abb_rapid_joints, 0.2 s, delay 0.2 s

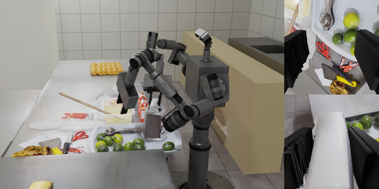R joints 23 105 18 -48 83 43 20, 295 324 198, 23 79 -57, 96 -27 0, 36. L joints 16 29 -71 -76 -103 106 120, 464 427 224, 17 -53 -83, -24 79 -56, 51. Camera 514 1774 774, -10 -93 -34, -99 11 0
T_ROB_R: MoveAbsJ [22.8,104.5,17.5,-48.3,83.4,42.7,20.2], vmax, fine, tool0;
T_ROB_R: g_MoveTo 36.0;
T_ROB_L: MoveAbsJ [16.1,29.5,-71.5,-75.9,-103.0,106.3,120.0], vmax, fine, tool0;
T_ROB_L: g_MoveTo 50.6;

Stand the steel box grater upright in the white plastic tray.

T_ROB_R: MoveAbsJ [22.1,104.8,17.3,-48.3,83.3,42.3,19.9], vmax, fine, tool0;
T_ROB_R: g_MoveTo 0.0;
T_ROB_L: g_MoveTo 49.8;
